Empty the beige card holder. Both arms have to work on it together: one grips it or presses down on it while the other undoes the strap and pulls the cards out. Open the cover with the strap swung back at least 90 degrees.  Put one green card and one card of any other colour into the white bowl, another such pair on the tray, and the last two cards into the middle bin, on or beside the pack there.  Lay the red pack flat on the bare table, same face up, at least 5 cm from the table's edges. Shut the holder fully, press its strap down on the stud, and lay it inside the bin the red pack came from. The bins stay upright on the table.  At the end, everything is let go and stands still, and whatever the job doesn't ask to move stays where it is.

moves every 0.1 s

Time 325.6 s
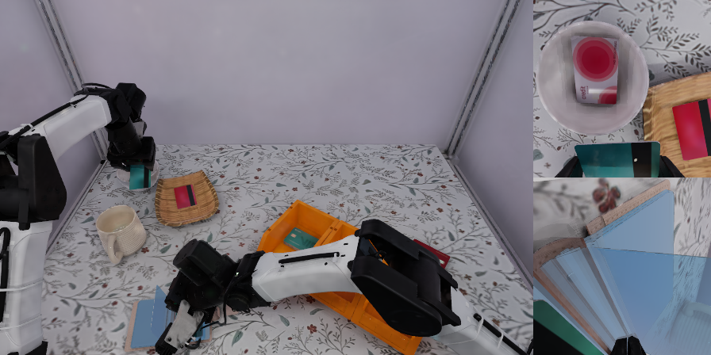C540 R444663342427566519435425513000 L413639426494595532600504505055

R489492489500499505500 L483500543512503498500
R489492489500499505500 L488498541512503498500
R489489489499499504500 L486498543512503498500
R490487489499499504500 L487498539511503498500
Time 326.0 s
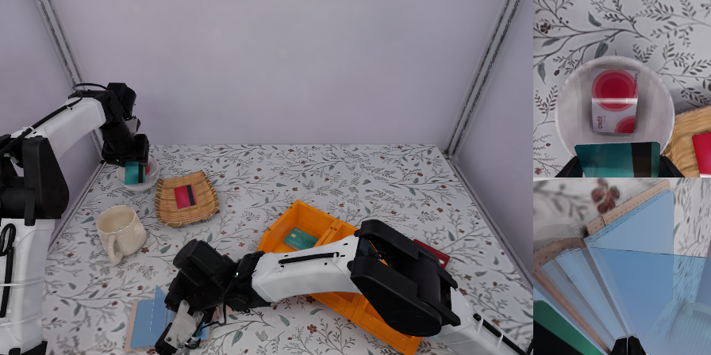C540 R444663342427566519435425513000 L407641435495593537600504505055

R490485490499499504500 L489497539511503498500
R490484489500499504500 L492497532510503498500
R491478489499499504500 L498495523508502498500
R492474489499499503500 L503494517507502498500
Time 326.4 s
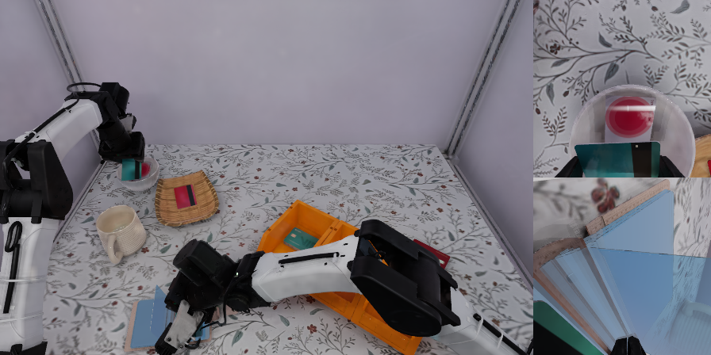C540 R444663342427566519435425513000 L402642440495592540600503504055

R492472489499499503500 L506492516507502498500
R493470489 L506493514506502498500
R493467489499499502500 L506493514506502498500
R493464489 L506494513506502498500
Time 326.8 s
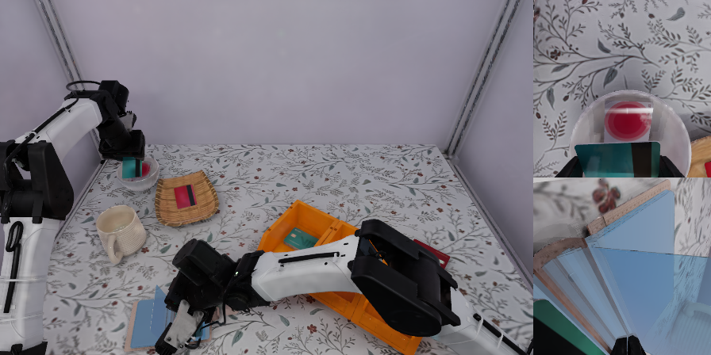C540 R444663342428567519434426514000 L403641442496591542600502504055

R494461489 L505496511505501499500
R493459489500499503500 L504497508504501499500
R493457489500499503500 L503498505
R492457490500499504500 L503499503
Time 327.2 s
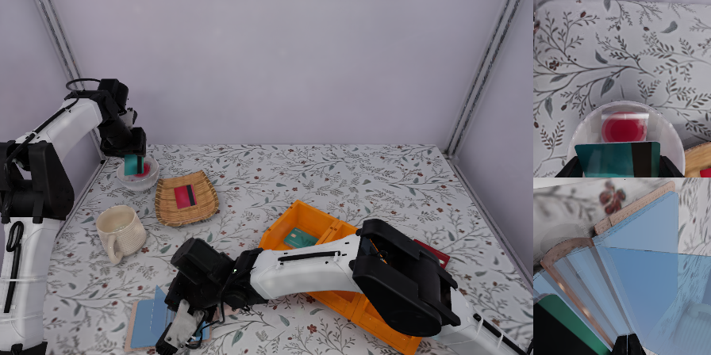C540 R445663342431570518432428514000 L403640444498589545600501503055

R491457490500499505500 L502500501
R490457490501499506500 L502501499
R490457491501499507500 L502501499
R490457491501499507500
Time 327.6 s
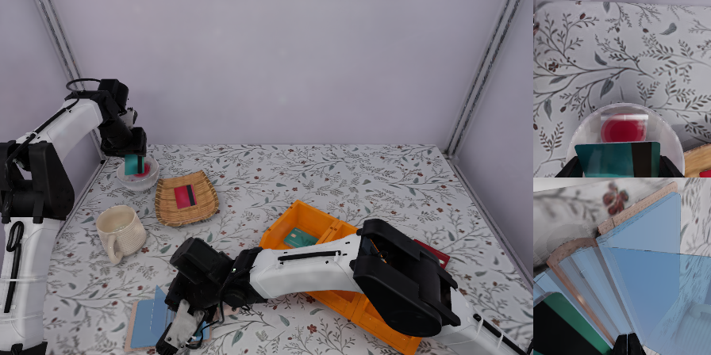C540 R445664341431571518431429515000 L404640444498589546600501503055

R490457491501499507500 L502500499
R489458492501499507500
R488459496501499508500
R487462501502500510500
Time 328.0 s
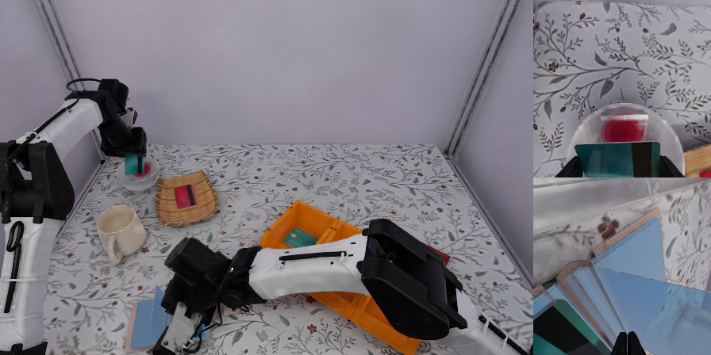C540 R445659338431571516431430514000 L404640444498589546600501503055

R490472505502501508500
R493486505501501506500
R495497505501501503500
R497503503
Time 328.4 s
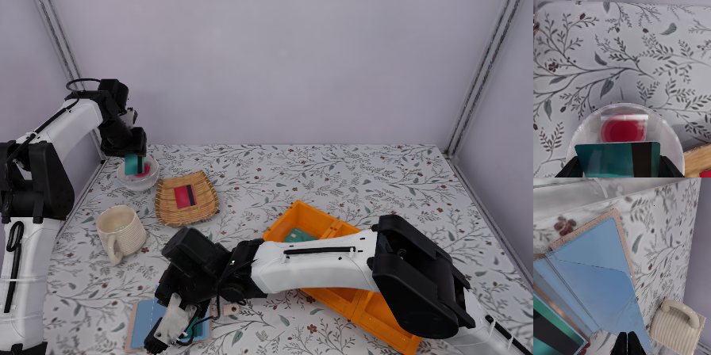C540 R443652338428567518435426514000 L404640444498589546600501503055

R498504502
R499505501
R499506501
R500507500
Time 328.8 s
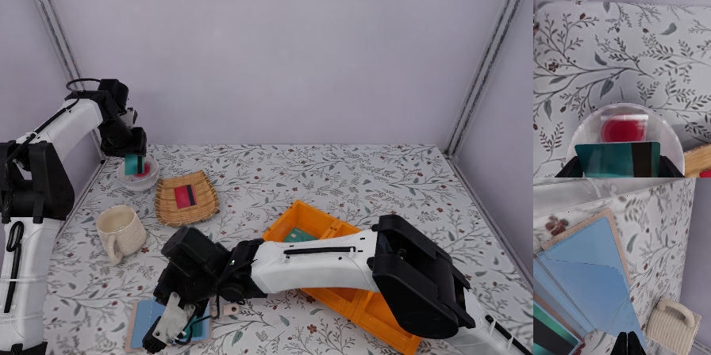C540 R442651339427565518436424513000 L404640444498589546600501503055

R500508500
R501508500
R501508500
R501508500
R501508499
R501508499
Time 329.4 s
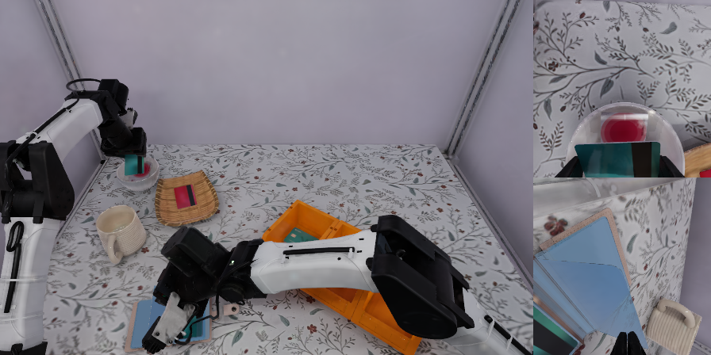C540 R442652339427566518436425513000 L404640444498589545600501503054

R501506500
R501503500
hold
hold
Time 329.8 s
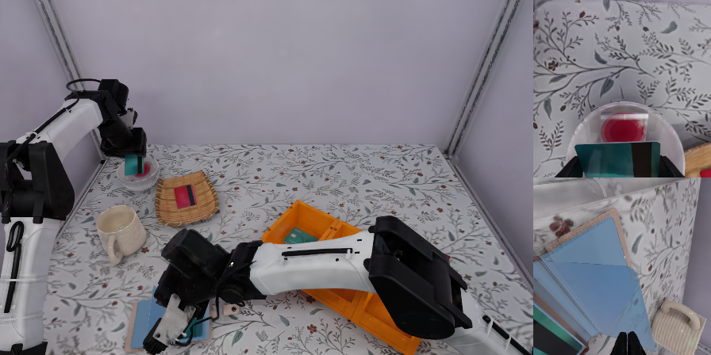C540 R442653339427566518435425514000 L404640444498589545600501503054

hold
L500505500499501500500
L500511501498501500500
L500516501496502500500
L501521501495503500500
L501518500496503500500
L503517498495503500500
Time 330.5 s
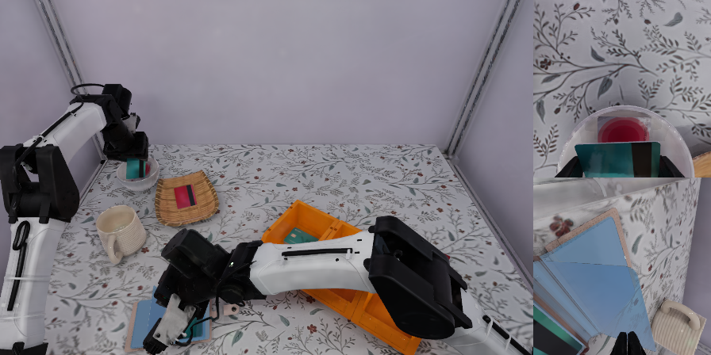C540 R442653339427566518435425514000 L404645445498591542600502502054

L503513499496503499500
L503514500497503499500
L503513498497503499500
L503513497496503499500
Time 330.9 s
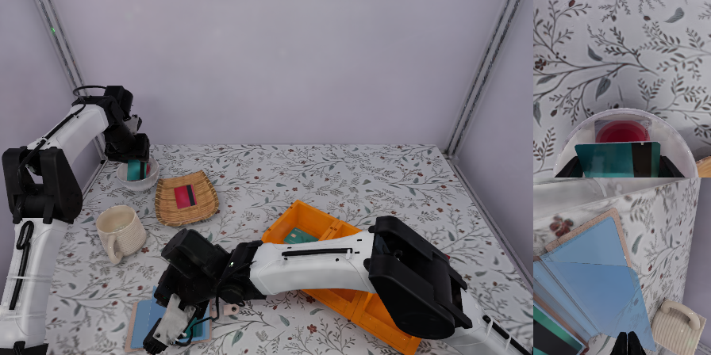C540 R442653339427566518435425514000 L404646445498591541600502500054

L503515498496503499500
L503517498495503499500
L503517498496503499500
L503511498497502499500
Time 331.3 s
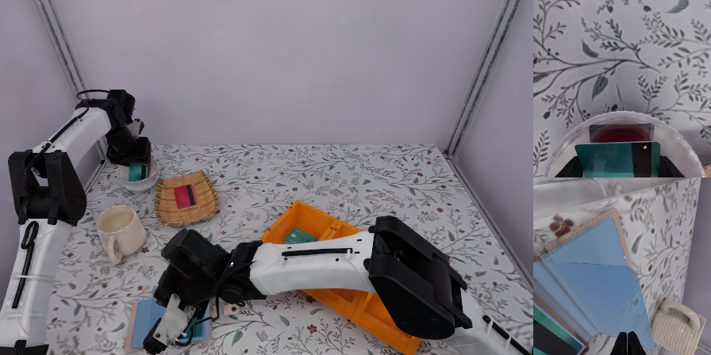C540 R442653339427566518435425514000 L404650445498592539600502499054

L503507497498502499500
L503505497
L502505498
L502505498
L502505497
L502505498
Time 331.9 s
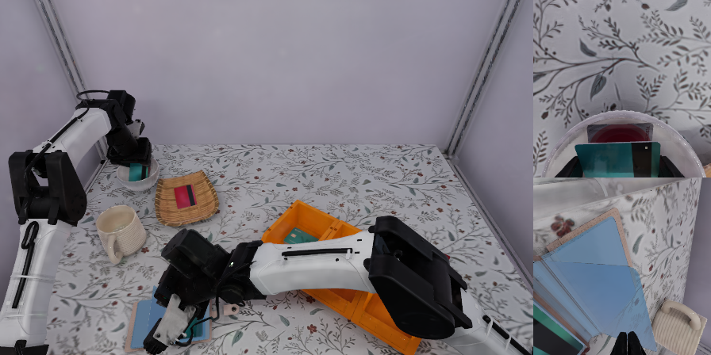C540 R442653339427566518435425514000 L404650445499592539600502498054

L502505498
L501504498
L500503499
L500503499
